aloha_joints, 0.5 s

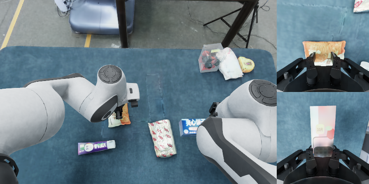R joints 14 -12 -25 -155 -9 144 43, 397 -319 160, 0 0 -100, -100 3 0, 46. L joints 0 31 -22 -122 24 150 -1, 520 29 32, 0 1 -100, -99 -11 0, 45. Camera 242 -42 867, 39 -2 -92, -3 -100 1
[-0.004, 0.545, -0.379, -2.134, 0.412, 2.610, -0.017, 0.53, 0.251, -0.206, -0.442, -2.698, -0.154, 2.510, 0.754, 0.54]

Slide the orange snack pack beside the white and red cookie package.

[-0.096, 0.540, -0.388, -2.178, 0.422, 2.639, -0.102, 0.53, 0.251, -0.206, -0.442, -2.698, -0.154, 2.510, 0.754, 0.08]
